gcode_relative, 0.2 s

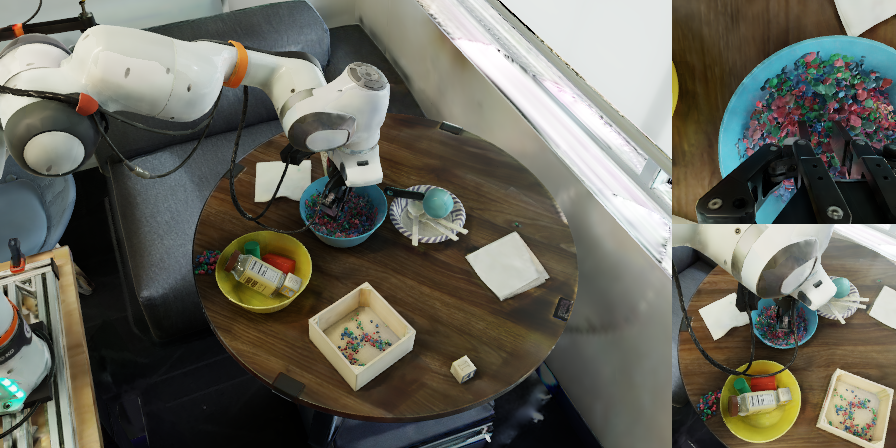R 660 41 55, -12 9 -99, 76 64 -3, 25. Camera 360 -745 1010, 23 60 -76, 93 -36 0

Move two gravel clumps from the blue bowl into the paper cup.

G91 G1 X-0.1 Y0.2 Z-0.6 A0.0 B0.0 C0.0 S0.0
